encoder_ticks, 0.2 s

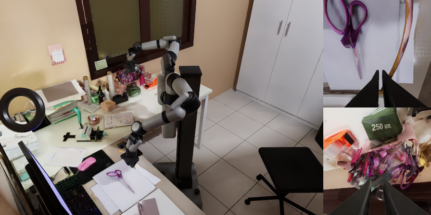R joints -87 104 -79 -107 -23 -17 -77, 311 -520 250, -1 -40 -92, 96 24 -11, 18. L joints -96 100 -110 -118 24 37 -46, 253 402 108, 4 -3 -100, -78 -63 -1, 5. Torso joints 530. Base. Camera 124 1309 1111, -3 -82 -56, -100 4 0
1063,3234,1144,830,1791,1853,1172,18,953,3191,794,711,2320,2471,1519,5,530,0,0,2048

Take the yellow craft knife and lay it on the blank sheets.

1078,3216,1150,855,1789,1868,1159,17,964,3193,791,733,2312,2449,1516,1,530,0,0,2048
